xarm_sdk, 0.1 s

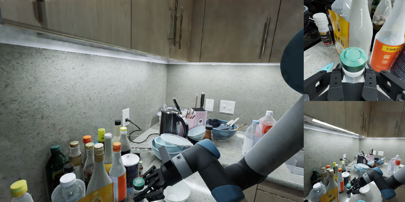R 666 250 112, 35 78 -52, 91 -42 0, 34. Camera 286 454 524, 82 -53 -21, -54 -84 3
arm.set_servo_cartesian([665.6, 250.0, 111.6, -179.7, -58.6, 65.1])
arm.set_gripper_position(342)

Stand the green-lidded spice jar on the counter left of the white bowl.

arm.set_servo_cartesian([665.0, 249.3, 111.5, -179.7, -58.7, 65.3])
arm.set_gripper_position(0)
